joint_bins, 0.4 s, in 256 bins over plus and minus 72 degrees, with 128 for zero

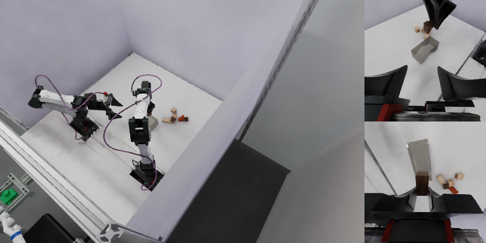R joints 38 100 89 -64 -13 -41, 274 -72 166, 8 34 -94, 99 -16 2, 30. L joints -55 36 14 6 -7 -2, 180 89 156, 65 -71 -26, -73 -68 1, 90. Camera -210 -711 1301, 42 31 -85, 59 -81 0

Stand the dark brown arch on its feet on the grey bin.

130 134 116 142 127 126 66 128 128 128 128 128 128 255
